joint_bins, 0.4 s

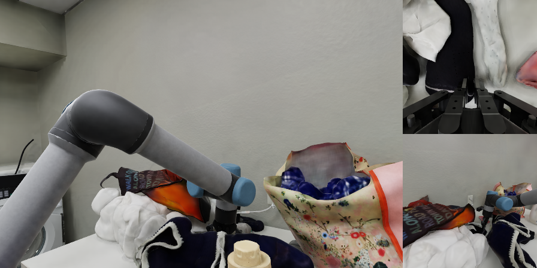R joints -189 -54 87 -119 -81 -40, 680 69 27, -4 16 -99, 51 -85 -16, 9. Camera 31 -507 444, 71 71 -1, 70 -71 -6

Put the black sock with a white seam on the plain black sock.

126 122 125 138 128 126 0
